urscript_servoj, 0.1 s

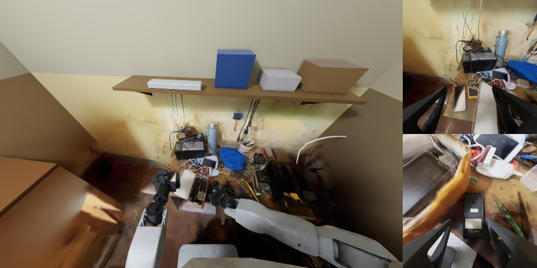R joints -21 -40 74 100 -64 -21 -39, 427 -37 51, 55 26 -79, 42 -91 0, 71. L joints -30 4 2 -127 4 27 0, 454 235 290, 94 -2 -34, -2 -100 0, 89. Torso joints -152. Base. Camera 156 58 895, 72 0 -70, 0 -100 0
servoj([-0.3594, -0.6920, 1.2988, 1.7368, -1.1206, -0.3735, -0.6720]) # right
rq_move(53) # right
servoj([-0.5201, 0.0643, 0.0282, -2.2105, 0.0659, 0.4665, 0.0027]) # left
rq_move(2) # left
set_torso([-0.152])
set_base([0.000, 0.000, 0.0000])

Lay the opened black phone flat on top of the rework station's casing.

servoj([-0.3542, -0.6755, 1.2923, 1.7300, -1.1251, -0.3660, -0.6924]) # right
rq_move(46) # right
set_base([0.000, 0.000, 0.0001])
